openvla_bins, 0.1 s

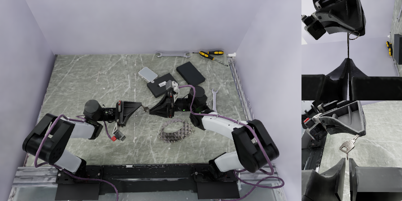R 6 44 851, -100 2 -1, -2 -74 67, 7. L -52 23 850, 100 -2 -4, 5 35 94, 1. Camera 957, 2 -52 -86

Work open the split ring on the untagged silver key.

127 128 128 128 128 128 21 128 128 128 128 128 128 0
